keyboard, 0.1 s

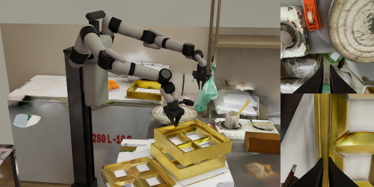R 176 692 1448, 16 98 8, 45 0 -89, 7. L 343 595 1723, -1 100 0, -98 -1 18, 9. Camera 865, 0 34 94, 100 0 0

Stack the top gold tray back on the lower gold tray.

R> x7 L> x1
